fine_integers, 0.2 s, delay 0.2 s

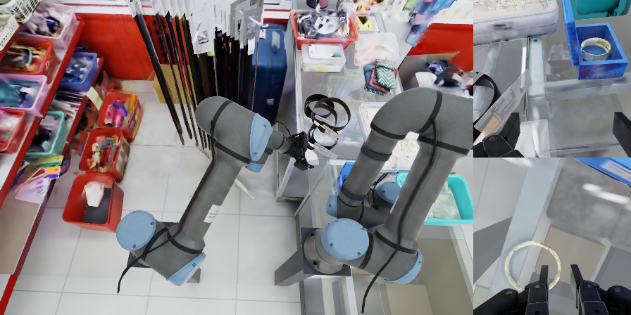R 174 -505 41, 0 0 -100, 38 -93 0, 23. L 423 -321 111, -3 -81 -58, -99 9 -6, 87. Camera -192 6 1241, 47 1 -88, 4 -100 0
17437,-50470,4139,-30837,-6003,48,2260,42276,-32119,11110,15500,-17494,8691,8712

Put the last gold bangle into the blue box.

17233,-50797,4254,-30959,-5594,-102,2305,42265,-32107,11100,15492,-17492,8692,8749
